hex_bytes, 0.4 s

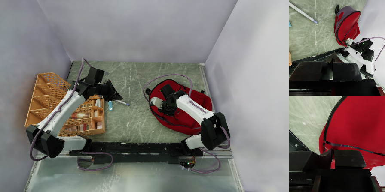R 181 880 397, -18 98 9, 27 -4 96, 6. L -115 718 425, 58 73 36, 70 -68 23, 0. Camera 960, 3 85 52, 100 -3 0

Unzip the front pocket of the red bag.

7FB80B8017F37FA80EFFF800800800800800800FFF
